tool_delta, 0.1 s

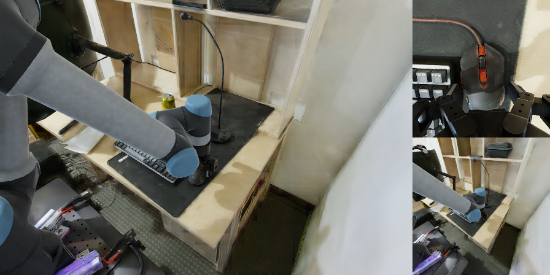R -19 609 513, 0 100 0, 86 0 -51, 71. Camera 649, 1 66 75, 100 -1 0

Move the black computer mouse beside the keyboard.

R500501504500500500500
